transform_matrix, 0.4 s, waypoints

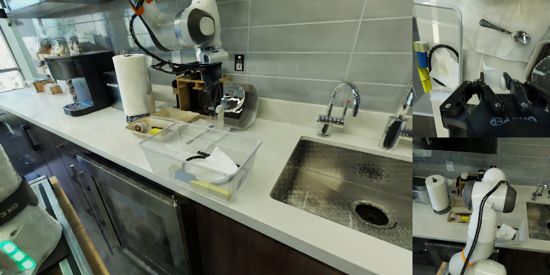R 604 34 144, 0 -9 -100, 95 32 -3, 48. Camera 90 -444 407, 61 64 -47, 70 -71 -6
matrix: -0.318 0.948 -0.003 0.604 0.944 0.317 -0.095 0.034 -0.089 -0.033 -0.996 0.144; gripper: 0.048

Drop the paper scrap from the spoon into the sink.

matrix: -0.478 0.878 0.018 0.656 0.877 0.478 -0.052 -0.133 -0.054 -0.010 -0.998 0.121; gripper: 0.008
